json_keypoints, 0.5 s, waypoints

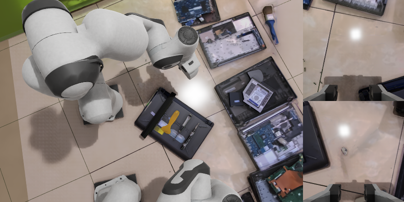R 362 -228 169, -1 1 -100, 42 -91 -1, 29. L 363 313 175, 0 1 -100, 41 -91 -1, 40. Camera 178 21 1123, 3 15 -99, 98 -22 0
{"right": {"points": [362.8, -229.1, 288.7, 351.9, -205.9, 168.9, 372.4, -250.5, 168.5]}, "left": {"points": [363.6, 311.7, 295.2, 375.6, 285.4, 174.9, 350.8, 340.0, 175.4]}}

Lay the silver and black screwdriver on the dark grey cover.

{"right": {"points": [362.8, -229.0, 288.7, 351.8, -205.7, 168.9, 372.5, -250.6, 168.5]}, "left": {"points": [362.5, 310.3, 292.5, 375.0, 282.7, 172.3, 349.2, 338.7, 172.6]}}
